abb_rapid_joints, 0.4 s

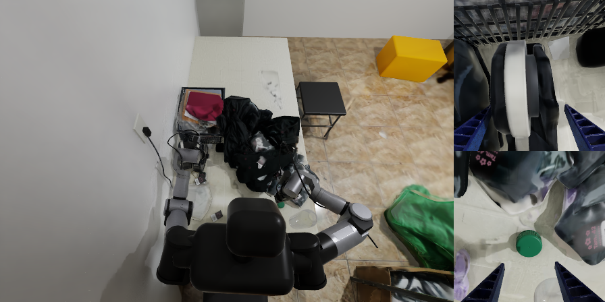R joints -44 -70 50 -118 -70 83 -49, 277 -269 76, -1 0 -100, 26 -97 0, 60. L joints -43 20 3 -76 19 80 90, 559 244 88, 50 -7 -86, -14 -99 1, 88. Camera 8 45 1252, 44 2 -90, 3 -100 0
T_ROB_R: MoveAbsJ [-43.6,-70.2,50.3,-118.0,-70.4,83.5,-49.1], vmax, fine, tool0;
T_ROB_R: g_MoveTo 59.9;
T_ROB_L: MoveAbsJ [-43.1,20.5,3.4,-75.7,19.1,80.3,90.4], vmax, fine, tool0;
T_ROB_L: g_MoveTo 87.7;

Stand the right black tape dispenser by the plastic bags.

T_ROB_R: MoveAbsJ [-52.2,-70.6,46.0,-116.3,-78.9,91.1,-49.7], vmax, fine, tool0;
T_ROB_R: g_MoveTo 60.3;
T_ROB_L: MoveAbsJ [-42.5,20.3,3.0,-74.4,19.1,78.7,90.5], vmax, fine, tool0;
T_ROB_L: g_MoveTo 82.6;
